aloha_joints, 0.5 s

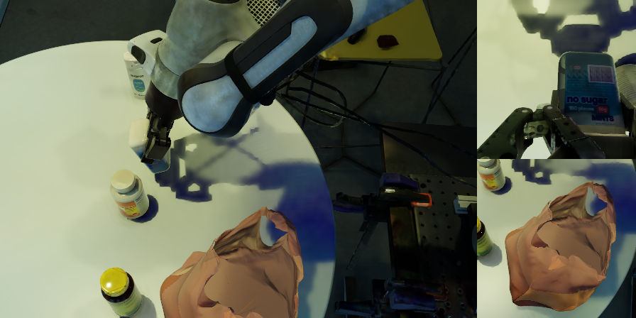R joints -18 25 9 -119 19 163 -35, 670 -96 81, 38 12 -91, -15 99 7, 58. Camera 473 395 815, 4 -54 -84, -100 -7 0
[-0.312, 0.442, 0.153, -2.074, 0.327, 2.838, -0.611, 0.66]

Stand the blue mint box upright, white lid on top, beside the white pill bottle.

[-0.666, 0.584, 0.541, -2.073, 0.511, 3.127, -1.011, 0.21]
